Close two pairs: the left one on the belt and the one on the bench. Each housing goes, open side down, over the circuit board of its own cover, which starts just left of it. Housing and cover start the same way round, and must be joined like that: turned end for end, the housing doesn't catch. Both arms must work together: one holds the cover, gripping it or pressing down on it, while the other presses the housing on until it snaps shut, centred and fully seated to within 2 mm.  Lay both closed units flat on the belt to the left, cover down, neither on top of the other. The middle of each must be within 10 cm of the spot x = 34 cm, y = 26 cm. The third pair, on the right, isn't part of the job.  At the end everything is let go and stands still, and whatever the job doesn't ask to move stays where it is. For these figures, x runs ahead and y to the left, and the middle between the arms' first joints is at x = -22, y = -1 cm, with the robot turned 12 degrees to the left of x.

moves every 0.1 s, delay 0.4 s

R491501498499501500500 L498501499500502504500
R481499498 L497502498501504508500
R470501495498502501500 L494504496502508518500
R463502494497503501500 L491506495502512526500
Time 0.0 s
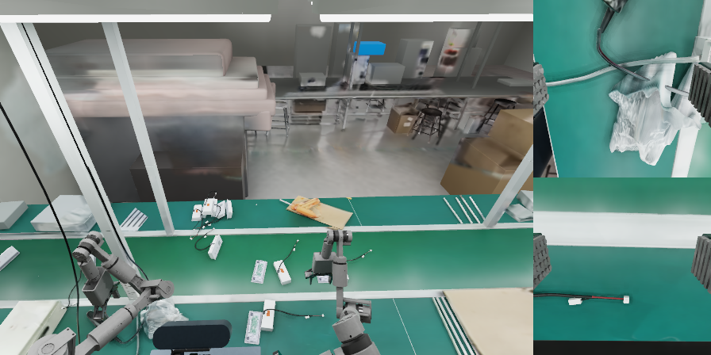C535 R562786435499600503600501505082e575757387 L349759387498600500495500600082e391737392

R460502494497503500500 L493508495502516529500
R460502494497502500500 L490510493503517533500
R460502493498502501500 L498512495503520532500
R459502493498503501500 L506513497502523530500
R459502493497503501500e475497501 L528517505503527524500
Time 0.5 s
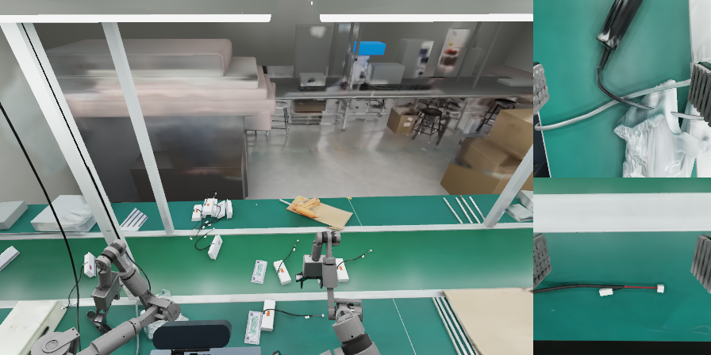C535 R549788431500600497600500501082e566758387 L346760386467594506510497599082e395749380

R460502493497503501500e476496501 L548520512502532518500
R461502493497502501500 L558519515500531511500
R459502493497502501500 L561517515499528505500
R459502493497503501500 L563515514497527501500
R460501492497503501500 L563515512496525498500
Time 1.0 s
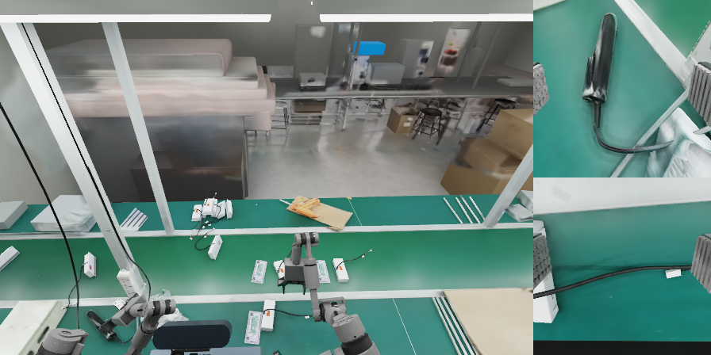C535 R529791424500599490600499496082e551758386 L353766389433564537552504586082e379776348

R468500494498502500500e485494501 L564514511494523496500
R475500497498502500500e493494503 L564513509492522495500e509491525
R488499501 L564511507491519494500
R496497502 L564511505489517494500
R498497503 L565511501487514493500
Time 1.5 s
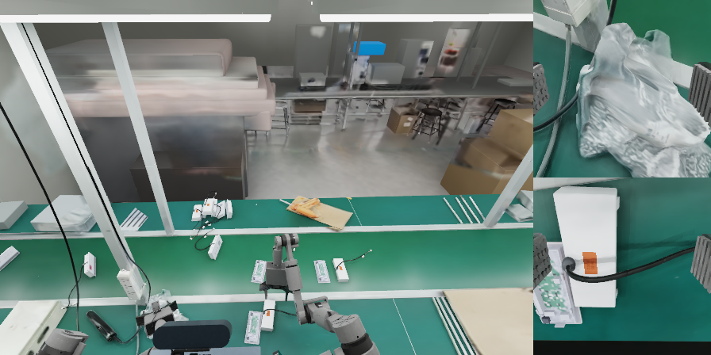C535 R509793418500598482600499491082e537757384 L387775399458564565588510547082e379779339

R498497503 L564511498486511493500
R498498503e510498505 L562510493487509495500
R498498503e512498506 L561510487487507498500
R501498502 L560511481488506500500e524456544
L558510478489505501500
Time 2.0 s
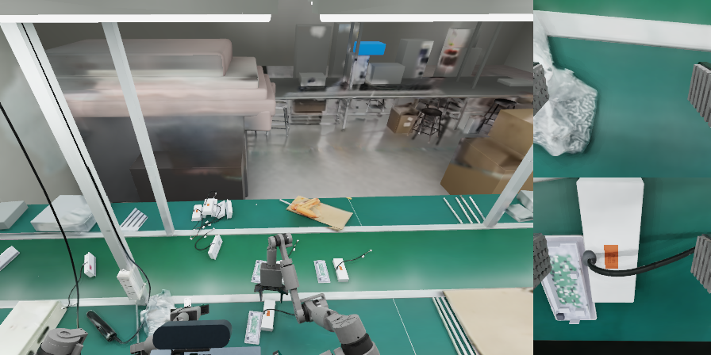C535 R505794417500598480599498490082e536756384 L424782402490581558599502514082e386770357

L557510477490506502500
L557510477490505502500
Re512498505 L552509480491504502500e533425528
Re513498505 L547507484492504502500
R502500501 L532503491495503501500
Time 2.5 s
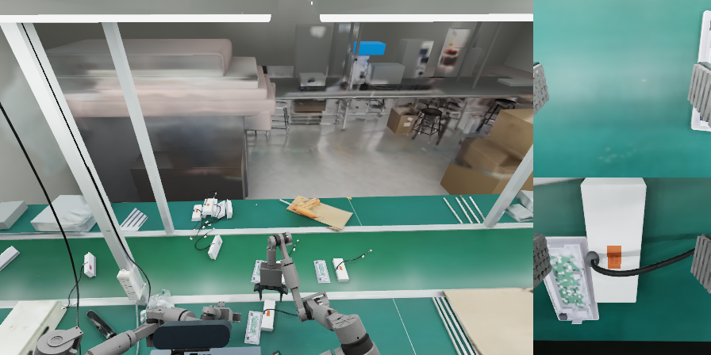C535 R504793418500598481599498490082e538755386 L459789393501593537600499500082e398748378

L519500497498501501500
L508502498e511470500
L501498504
L498500500
hold
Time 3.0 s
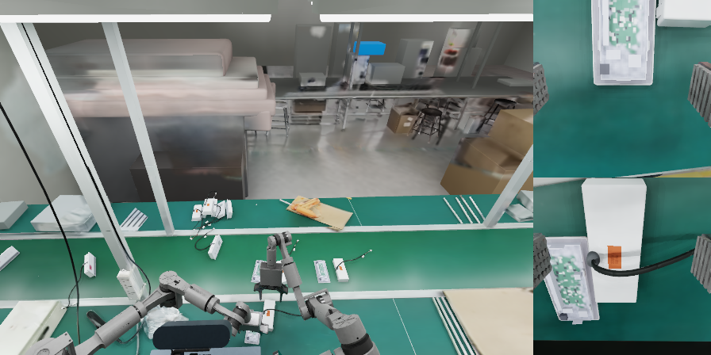C535 R504793418499598481599499490082e540755387 L484794383502598521600499491082e413715389

hold
hold
hold
hold
hold
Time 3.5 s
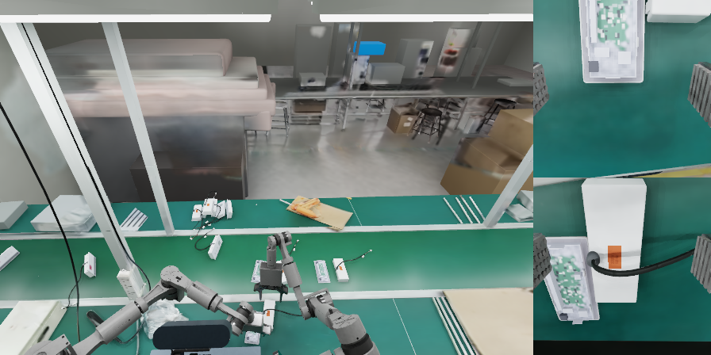C535 R504793418499598481599499490082e541755387 L486794383502598521600500491082e415709389

R499505499501500501494 L499506501500500500492
R497510499501500501494 L498513501500500500492
R496521498500500500495 L496524502500500500494
R496529498 L495534502e496514499
R498524497 L496530501e498511498
R500517498e510505497 L497521501
R500512499e512502500 L499514500
R502509500 L499510499e504494499
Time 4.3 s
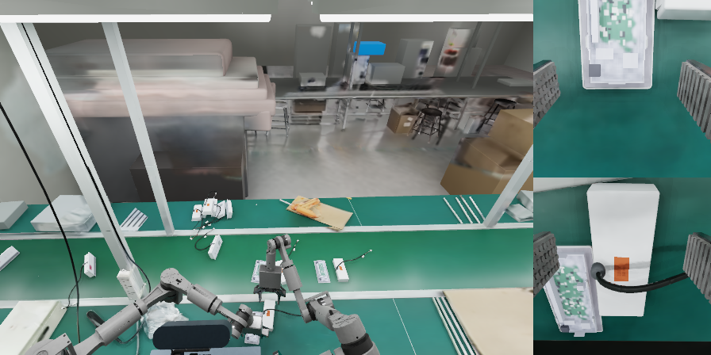C535 R502799418498599483599500490075e542757385 L485802383502598521600500491072e415712389

R501505500 L500505500
hold
R500500500500500500465 L500500501500500500479
R500500500500500500465 L500500501500500500478
R500500500500500500474 L500500500500501500483
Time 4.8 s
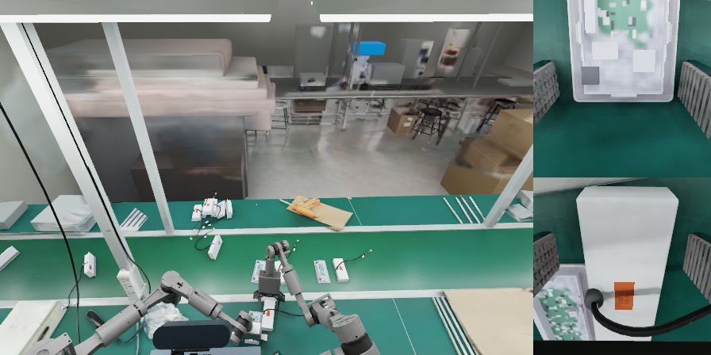C535 R502807417499598483599500490075e545759383 L484811383502598521600500491073e415715388

R500500500500500500492 L499501500500500500492
R500500500500500500492 L499499500500500500492
R500500500500500500492 L500501500500500500492
R499490500
R498480499
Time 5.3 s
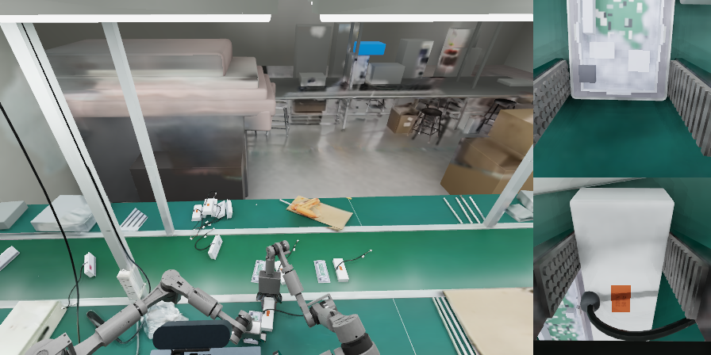C535 R502807417499598483599500490049e545759383 L483810383502598521600500491061e415713388

R477483495501499500490
R457488489500498500490
R461494488e480490503 Le502492501
R473498492500498501490e492493504 Le503490501
R489500497
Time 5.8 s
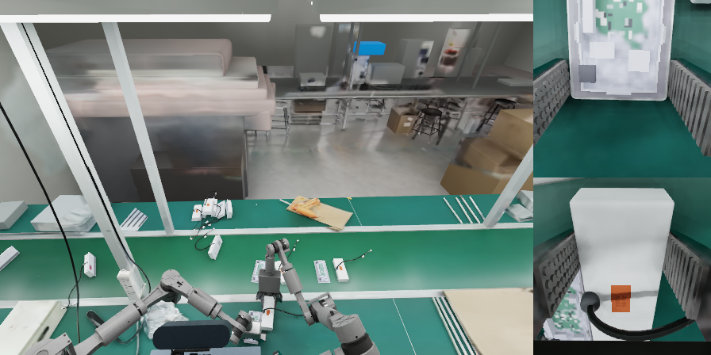C535 R501803416499598482599499489049e543758384 L483810383502598521600500491061e415713388

R498500500
hold
hold
R498501494501501500490
R496501487
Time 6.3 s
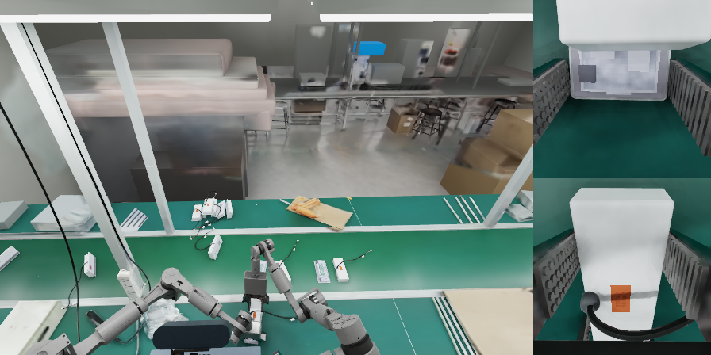C535 R487801412499598482600499492049e535755385 L483810383502598521600500491061e415711389

R496505484500502500490
R496509484500503500490e507507494
R498511491e511504499
R501513499
R501512500
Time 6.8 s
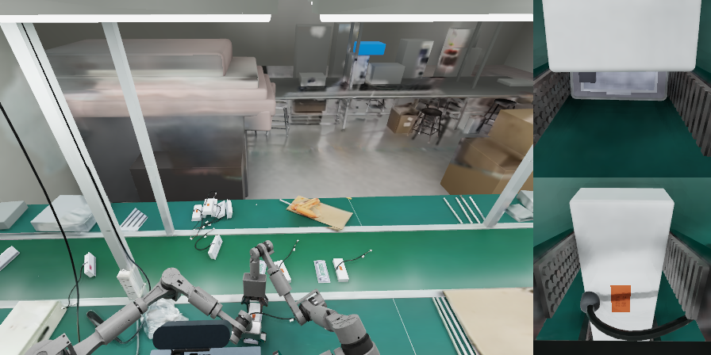C535 R486801409498599483600500491049e535756383 L483810383502598521600500491061e415711389

R500510500
R499505500e507498504
R499502500e506497505
R500499502
R499496501
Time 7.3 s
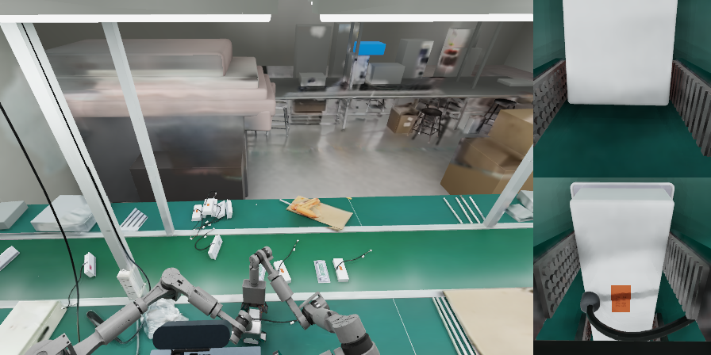C535 R486806405498599483599500490050e538759381 L483810384502598521600500492061e415711389

R500497500
hold
hold
hold
R500500501500500499525
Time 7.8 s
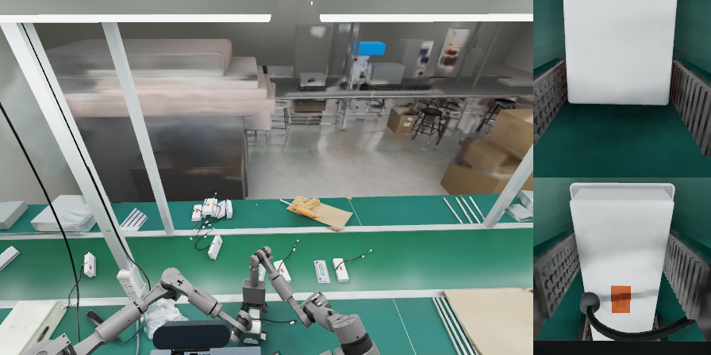C535 R486806405498599483599500490050e540758383 L483810384502598521600500492061e415711389

R500499500500500499525
R499493499500500500521
R500488501500500500507e504492509
R500475506e503484516
R502464511502500499500 Le502492500
R503478534505501499500 L499492501e502487502
R505494555507501499500 L499482503
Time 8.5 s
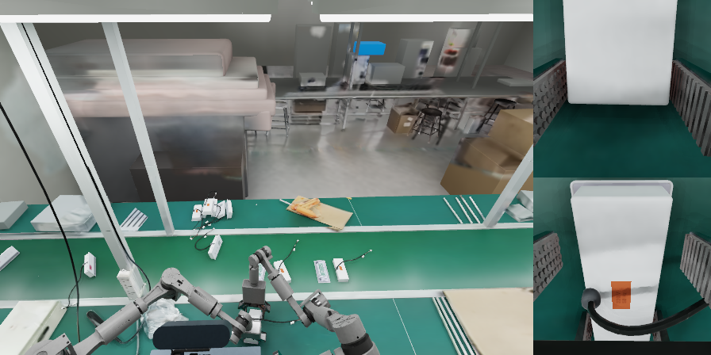C535 R486805405499598483599499489073e539757384 L483810383502598521600500492061e415710389

R508500560507501498500 L492479516500496500490
R507502559506502498500 L485478532500492500490
R507502559506502498500 L479487544500490500490
R507502559506502498500 L476497551501489500490
R507501558506502498500 L474500553501488500490
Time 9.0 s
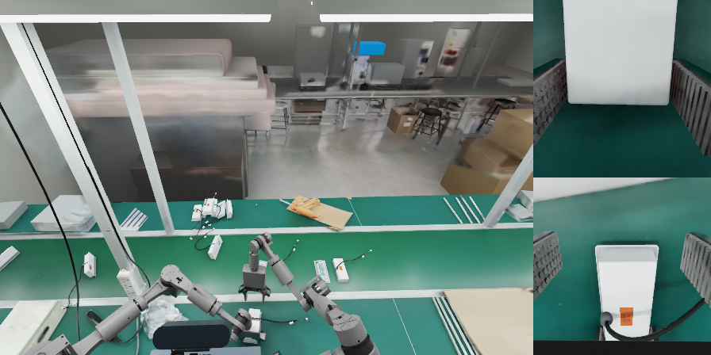C535 R486795422499600490599500488073e539746393 L482806384501598520600500492061e414707390

R506501558506501498500 L473500552500488500490e471511512
R505501549506501498500 L473500553500487500490e473513510
R504500539504501498500 L474502550499487499490
R503500527502501499500 L473501551500488500490
R502498518502501499500 L473500553500488500490
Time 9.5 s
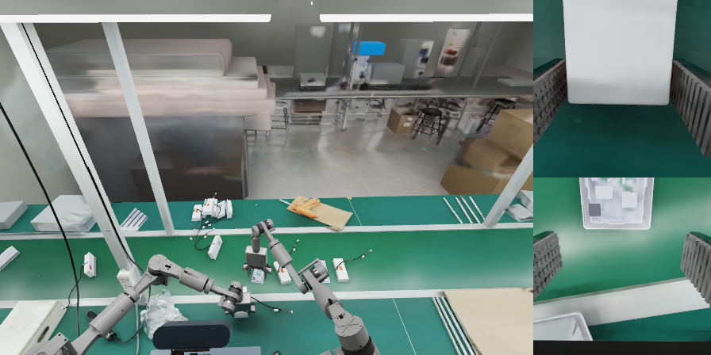C535 R488798455501600503599499484073e536732402 L469801409497598522599501512061e402703397

R501499509 L475500549500488500490
L477500545500489500490e496510500
L483500533500492500490e499510499
L489501521500494500490
L495500511
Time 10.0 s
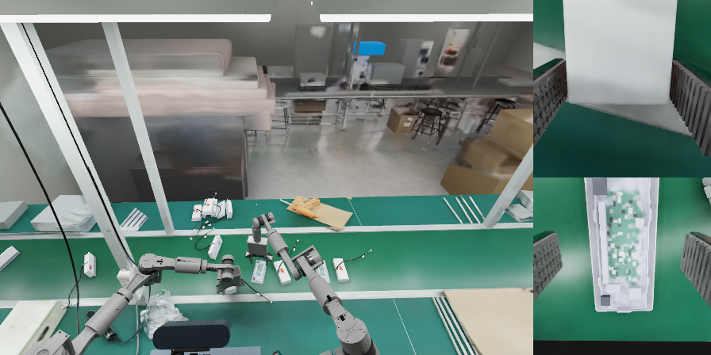C535 R490798472503599510598499481073e530717405 L454801437492598520594500535061e392707400

L498500503
hold
hold
hold
R500506501 L501507499
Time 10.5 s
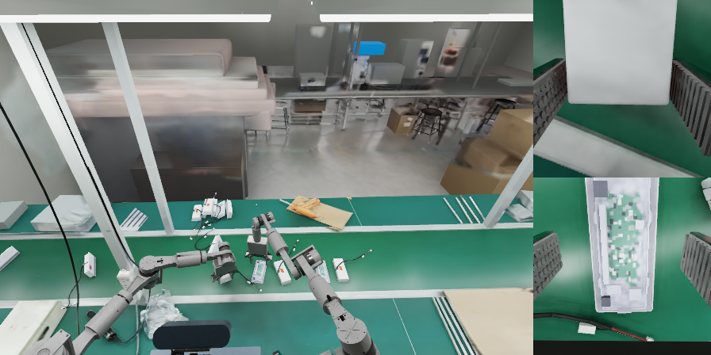C535 R490798473503599510598499482073e529717405 L446801450490598519589500545061e392709400

R501511502500499501500 L501513499499500499490
R501520501500498501500 L500518499
R502529502 L500521500
R501525499 L500517499
R500517498 L499511499
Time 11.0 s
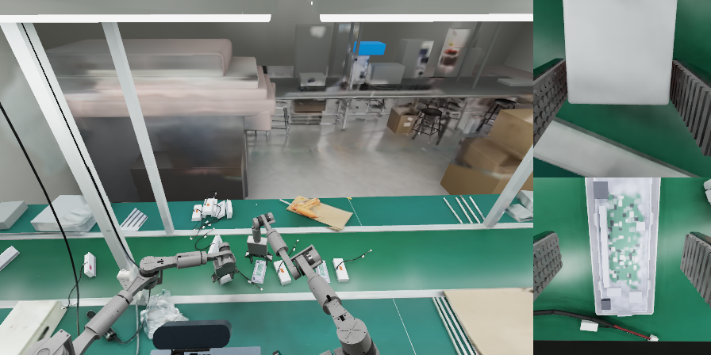C535 R490799473503599510598499482073e529716405 L447803450490598519589500545061e392710400

R500512499 L500505500
R500509499
R500504500e495491501
Re497493501
R501500501500499500479
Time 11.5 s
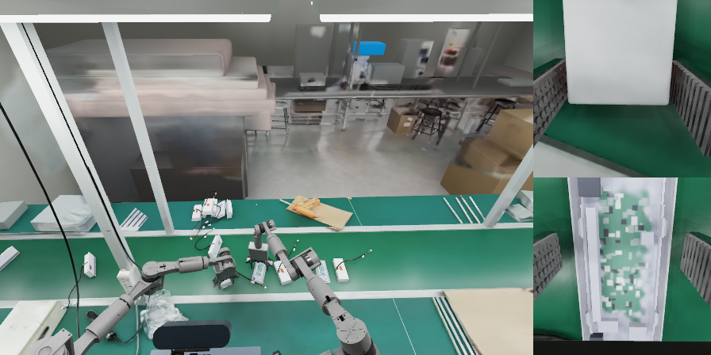C535 R490811473502599510599499483073e527717404 L447811450491598518590500545061e393715398

R500500500500499500479
R500500500500500500484
R500500500500500500491
R502499499500500499491
R501500499500500500491
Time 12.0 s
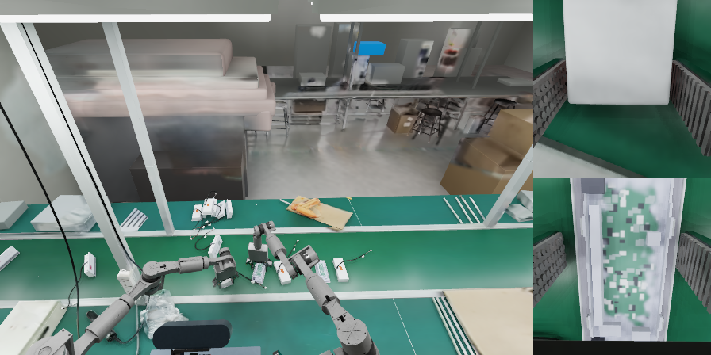C535 R489811473502599510599499485065e526715405 L447811450491598518590500545061e394715398

hold
Re497495500
Re496494500
R502500501
hold
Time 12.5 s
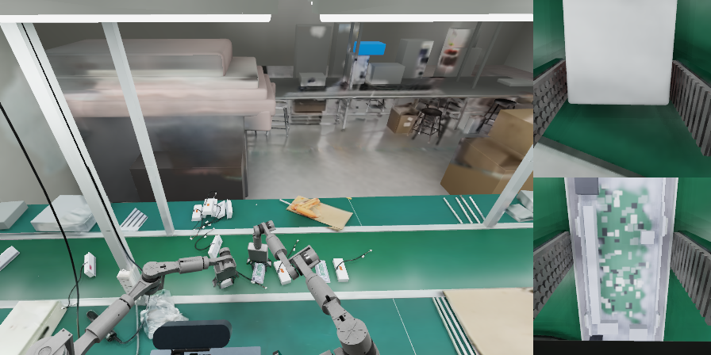C535 R490811473503599510599499485061e527715405 L447811450491598518589500545061e394715398

hold
hold
hold
hold
hold
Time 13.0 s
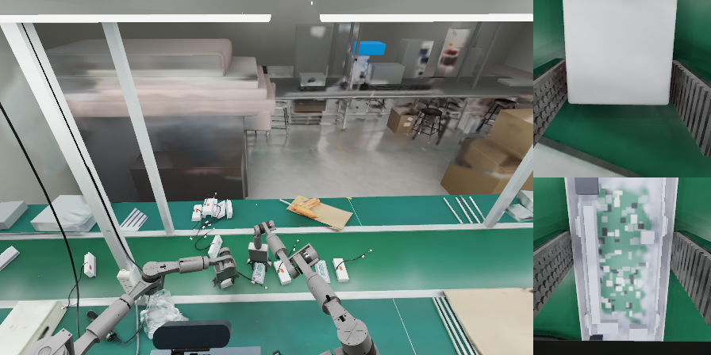C535 R490811473502599510599499485061e527714405 L447811450491598518589500545061e394715398

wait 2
R500491500
R500481500
R504480487500498500490
R504489482
R507491474501496500490
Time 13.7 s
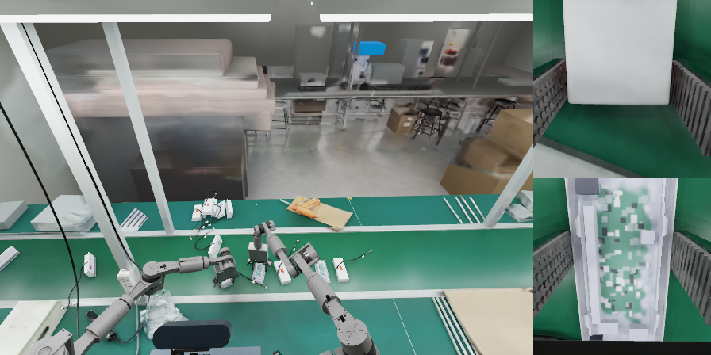C535 R490811473503600509599499485061e528715405 L447811450491598519589500545061e394715398

R509493452500495500490
R510500440501493500490
R502502437501492500490
R493502437500493500490
R479501441500493500490e492528481
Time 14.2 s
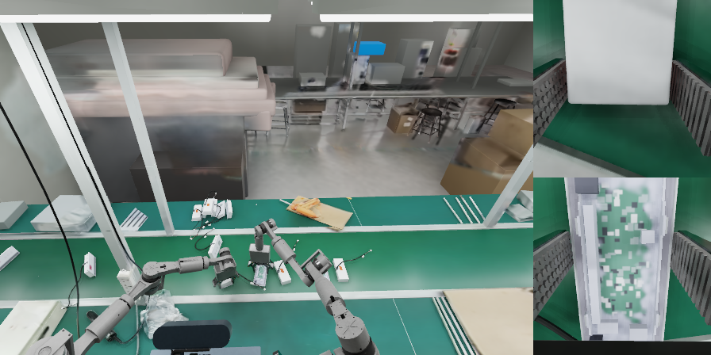C535 R492803461502600509599499489061e542728404 L447811450491598519589500545061e394715398

R467501445500493501490e478524480
R460501448500493501490
R461502451500493500490
R473512469500495501490
R486522485
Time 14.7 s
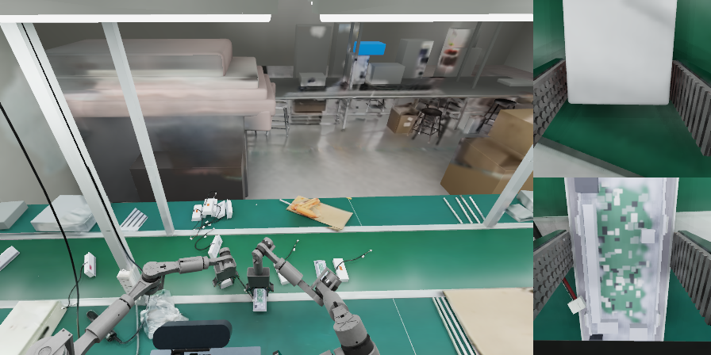C535 R490803428501600510600499501061e552746396 L447811450491598519589500545061e394715398

R496519494
R499512498
R500506499
R500502499
R499502500
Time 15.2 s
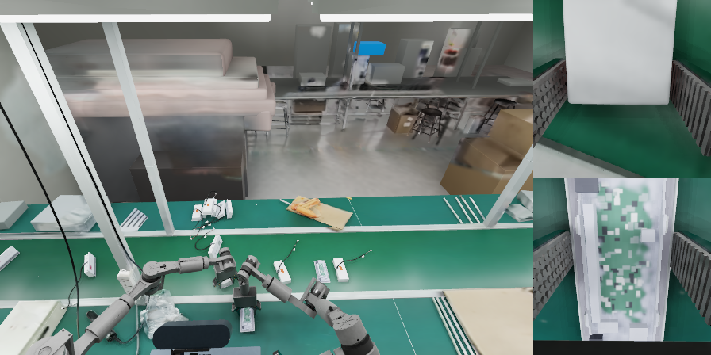C535 R477808411500599511600500508061e543753389 L447811450491598519589500545061e394715398

R499502500
R500502499
R500502499
R500502499
R500502500
R500502500
R500502499
R499502499
R499502500
R500502500
R500502499499500500516 L500500500500500500514
R500501499499499500516 L500500500500500500512
R501495499500500499512 L500500500500500500510
R500488501500500500505
R501474503
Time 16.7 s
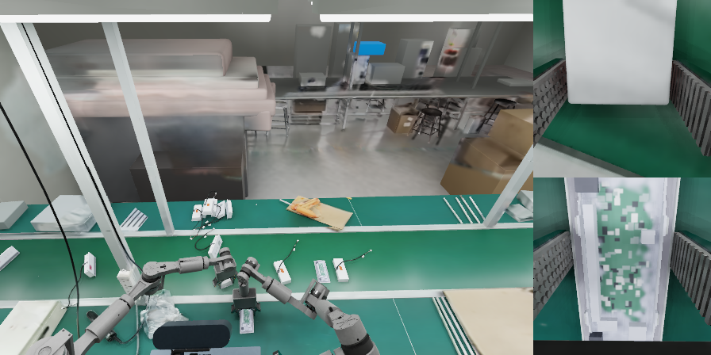C535 R476810411499599510600500509062e543753388 L447811450491598519589500545062e394715398

R503463504e497479517
R516471521500497500500e512479520 L500494500
R532482537499495499500 L500487500
R540492543498496499500 L500473500
R541497545498496500500 L501460499
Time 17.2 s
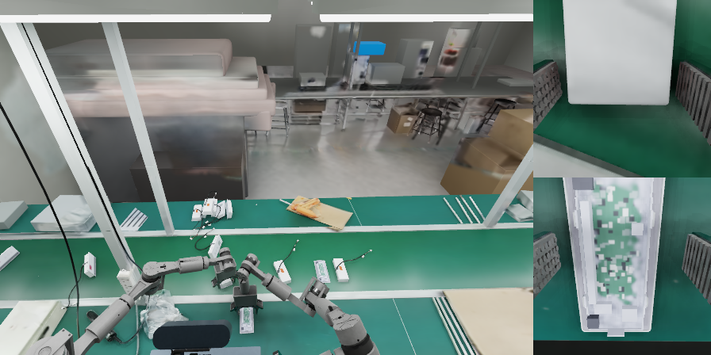C535 R478803410500600509600499508074e544751390 L447811450491598519589500545071e393715398

R540498546498496499500 L511466481500504500510
R538498548498496499500 L520477463501508500510
R534498550498495500500 L525490452500510500508
R532498551498495500500e504479511 L527498448500511500500
R529498551498496499500e494476512 L527501447500511500500e512511494
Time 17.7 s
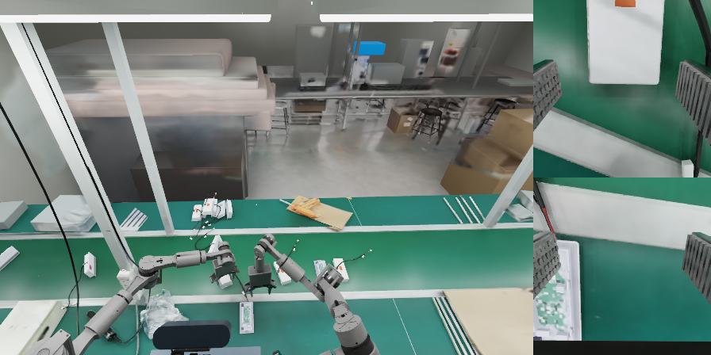C535 R494797431500600506598499517074e555741400 L447799448490598518590501544071e392709400

R525498551497496499500 L527502446500511500500e516513492
R519497546497496500500 L528503444500511499500
R515496539498497500500 L527502445500511500500
R510497526499498500500 L523502453500509500500
R504497515499498500500 L520501461500508500500
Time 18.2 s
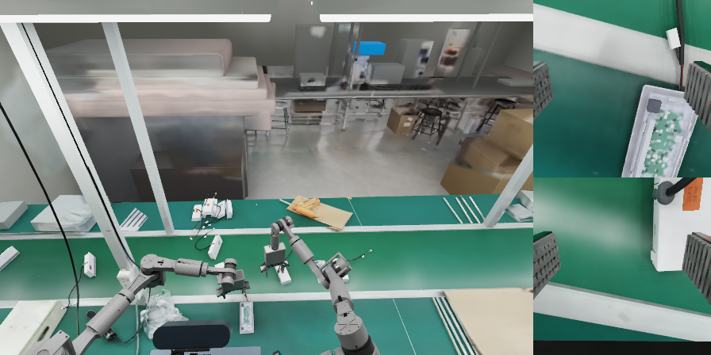C535 R510797458501600501596499528074e559729406 L462795422494598521596500527078e395707399

R501498506 L514501473500506500500
R498498501 L510501482500504500500
R499499501 L504500491
R499499500 L501500498
hold
